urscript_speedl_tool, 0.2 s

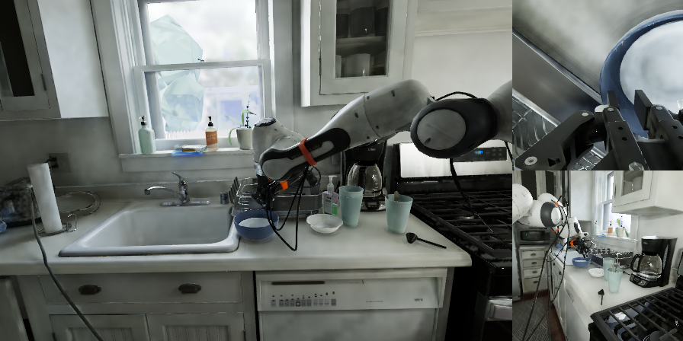R 28 347 926, 1 92 39, -77 25 -59, 22. Camera 452, -1 22 98, 100 4 0

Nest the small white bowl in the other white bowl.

speedl(in_tool([0.008, 0.006, 0.040, 0.00, 0.04, -0.01]), a=5)
rq_move(191)
